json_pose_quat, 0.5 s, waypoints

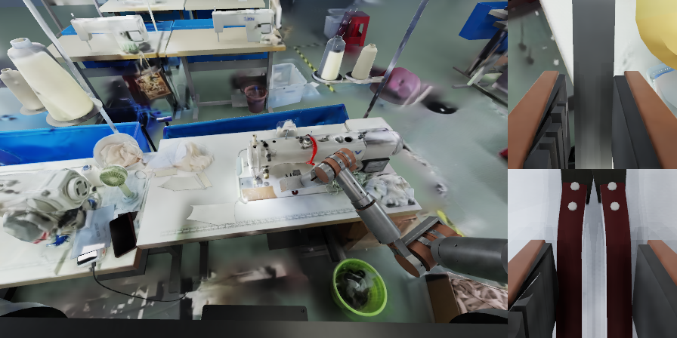R 625 -155 32, 46 9 -89, 19 -98 -1, 24. L 318 765 205, 3 10 -99, 98 -19 1, 13. Base. Head 0 50. Camera 156 4 716, 63 1 -78, 1 -100 0
{"right": {"position": [0.625, -0.155, 0.032], "rotation": [0.026, -0.967, -0.090, -0.238], "gripper": 0.024}, "left": {"position": [0.318, 0.765, 0.205], "rotation": [0.031, -0.770, -0.636, -0.044], "gripper": 0.013}, "base": [0.000, 0.000, 0.000], "head": [-0.001, 0.873]}

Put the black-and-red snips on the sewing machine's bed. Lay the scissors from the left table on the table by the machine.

{"right": {"position": [0.629, -0.145, 0.021], "rotation": [0.023, -0.968, -0.078, -0.239], "gripper": 0.042}, "left": {"position": [0.321, 0.757, 0.232], "rotation": [0.028, -0.774, -0.632, -0.036], "gripper": 0.000}, "head": [0.000, 0.872]}
